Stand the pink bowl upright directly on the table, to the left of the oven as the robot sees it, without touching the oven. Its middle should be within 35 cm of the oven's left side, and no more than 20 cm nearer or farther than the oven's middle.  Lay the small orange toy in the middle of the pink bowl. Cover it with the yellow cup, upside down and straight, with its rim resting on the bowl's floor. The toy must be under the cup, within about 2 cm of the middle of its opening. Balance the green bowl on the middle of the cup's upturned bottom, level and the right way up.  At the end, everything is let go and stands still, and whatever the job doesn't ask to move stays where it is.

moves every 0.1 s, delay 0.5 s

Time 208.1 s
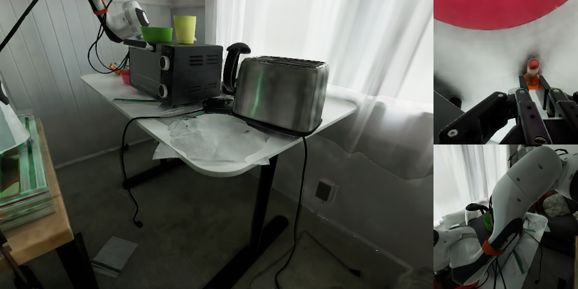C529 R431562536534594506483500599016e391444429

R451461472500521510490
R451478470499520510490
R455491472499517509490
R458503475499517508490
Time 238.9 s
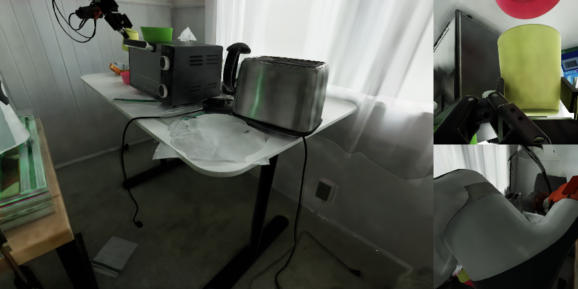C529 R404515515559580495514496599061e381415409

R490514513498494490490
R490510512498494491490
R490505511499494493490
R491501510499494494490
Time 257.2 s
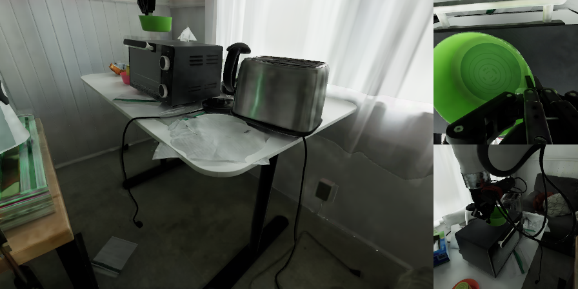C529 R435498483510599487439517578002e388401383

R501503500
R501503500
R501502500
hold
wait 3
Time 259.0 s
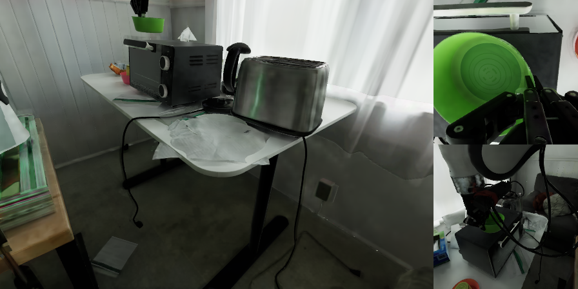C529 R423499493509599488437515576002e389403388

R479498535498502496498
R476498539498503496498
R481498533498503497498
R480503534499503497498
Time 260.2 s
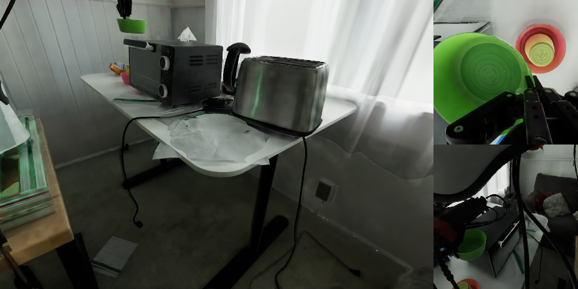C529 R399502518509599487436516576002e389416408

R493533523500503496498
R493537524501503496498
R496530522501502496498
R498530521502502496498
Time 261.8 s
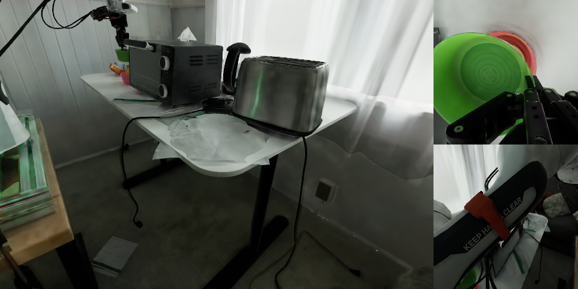C529 R388533530509598483437519575002e387435425

R505503508502502496498
R505501509502502496498
R505500509502502496498
R504500509502502496498
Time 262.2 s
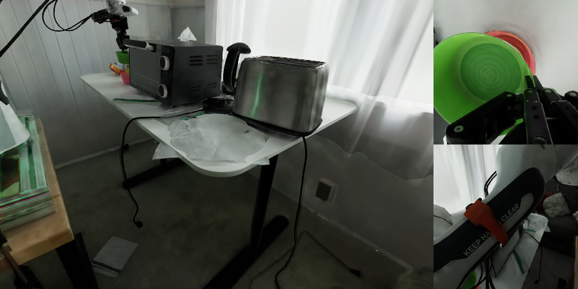C529 R388535530508598483437518575002e387436426

R504500509502502496498
R503501507502502496498
R502501505502502497498
R501501503
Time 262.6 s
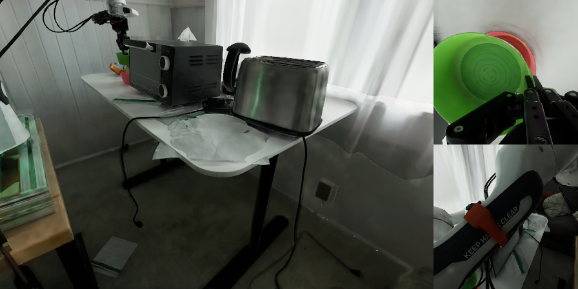C529 R388536530508598483437519575002e387437426

hold
hold
hold
hold
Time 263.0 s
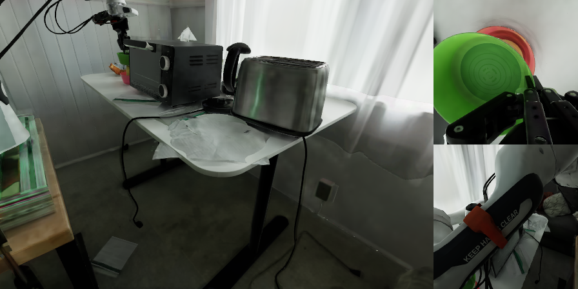C529 R389536532512598484439519577002e387437426

hold
hold
R500499499499499500532
R500499499499499500532
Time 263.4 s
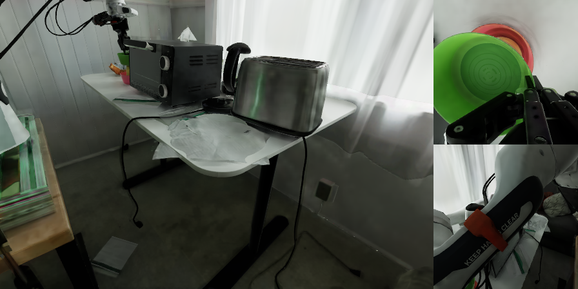C529 R389536532512598485439519577002e387438427

R500499499499499500530
R500500499499499500521
R500500499499499500512
hold
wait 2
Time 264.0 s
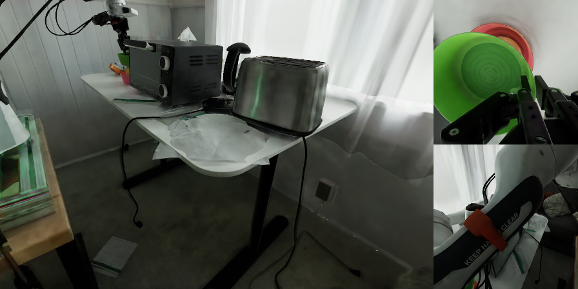C529 R389536533512598485439519577021e387438427

hold
hold
hold
hold
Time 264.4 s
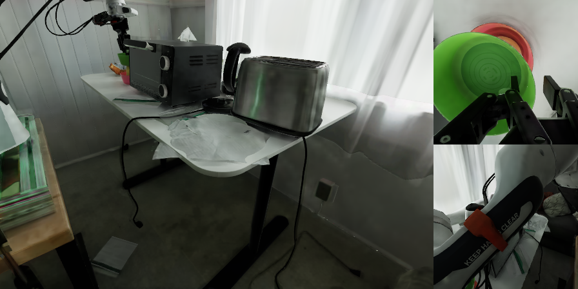C529 R389536533512598485439519577033e386438427

hold
R498491501
R497482502
R496469504500500501506
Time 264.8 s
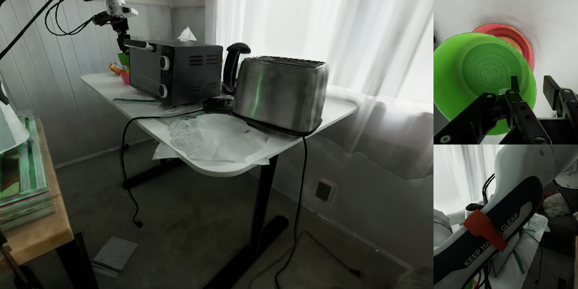C529 R389536532513598484439520577033e386438427

R495459505501501501506
R495449503501501501535
R494443501500501502530
R493447498500500502540
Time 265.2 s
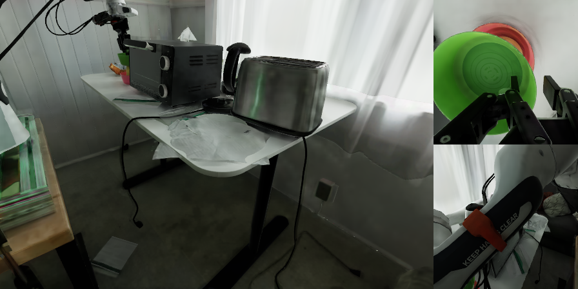C529 R389535533513598484439520576033e386438427

R493454498500500503537
R493471497500500503528
R493486497500501504520
R493495496500501504511
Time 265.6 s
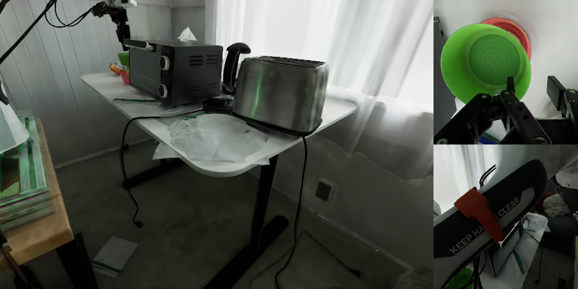C529 R389523535514598485439521577050e385437427

R494499496499501504500
R494499496499501504500
R494499497500501504500
R496499498500501503500
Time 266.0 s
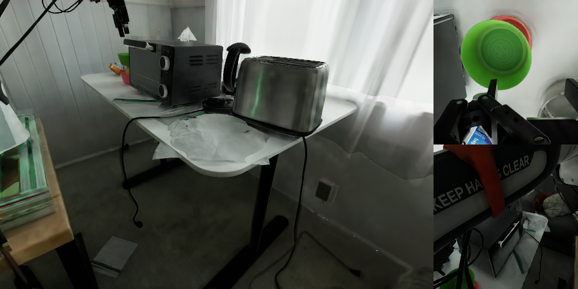C529 R389512535515598485439521576085e383435426

R498498498
R500498499
R501498499
R501498499
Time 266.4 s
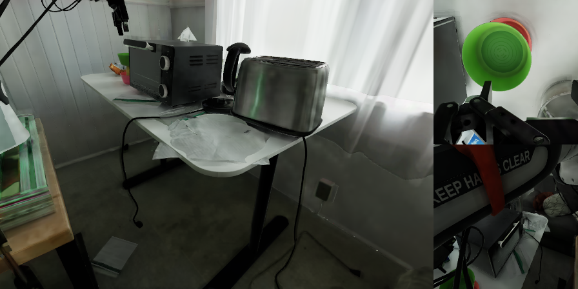C529 R388512534514598484439521577088e383435426

hold
hold
hold
hold
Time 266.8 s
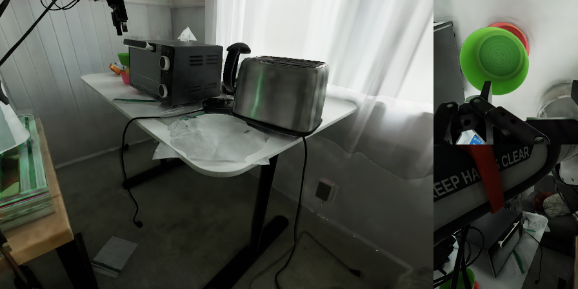C529 R387512534512598484439520577088e383435426

hold
hold
hold
hold
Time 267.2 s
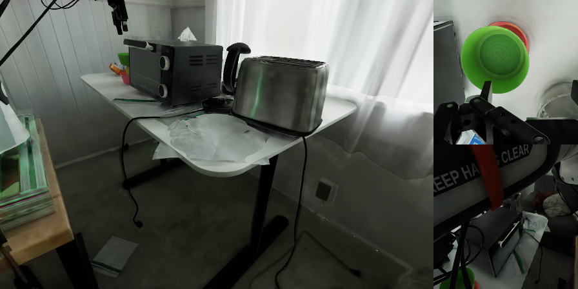C529 R387511534512598484439519577088e383435425

hold
hold
hold
hold
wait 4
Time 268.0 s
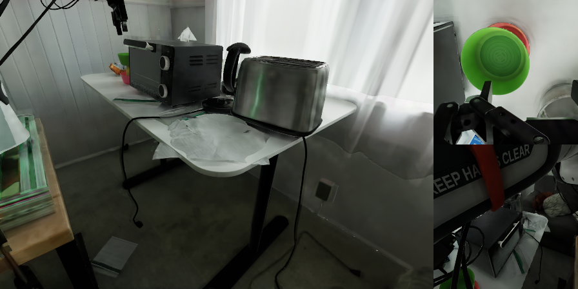C529 R387512534512598484439520577088e383435425

hold
hold
hold
hold
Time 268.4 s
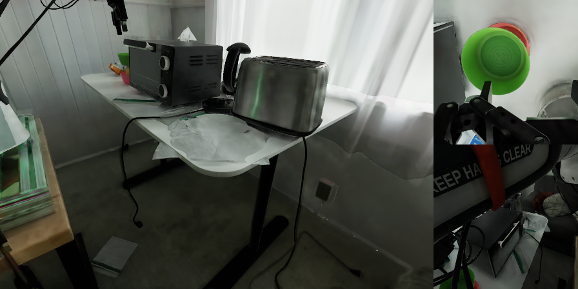C529 R387511534512598484439520577088e383434425

hold
hold
hold
hold
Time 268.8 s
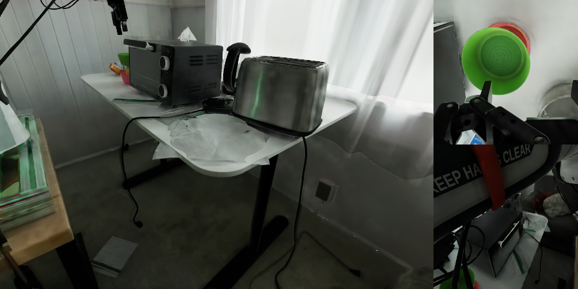C529 R387511534512598484439520577088e383434425

hold
hold
hold
hold
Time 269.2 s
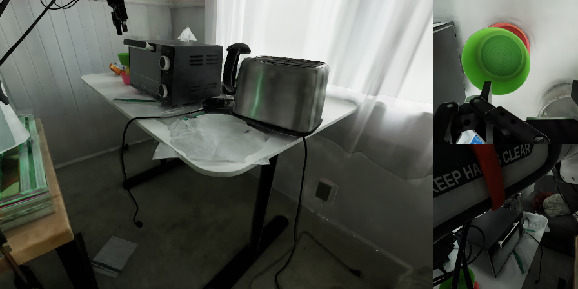C529 R387511534512598484439520577088e383434425

done
